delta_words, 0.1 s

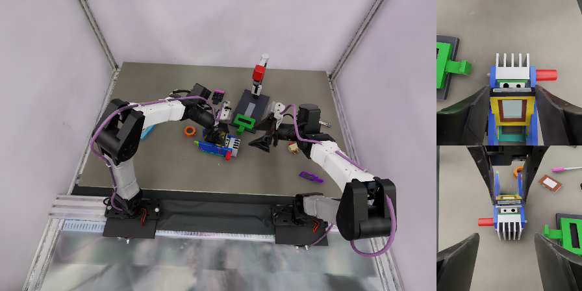R 141 699 435, -93 25 27, 29 2 96, 68. L 40 765 467, 83 51 -23, -25 -2 -97, 56. Camera 869, 1 87 49, 100 -2 0

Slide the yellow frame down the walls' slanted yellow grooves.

R right 0 open 1 L left 8 down 11 near 1 tipaway 0 close 14
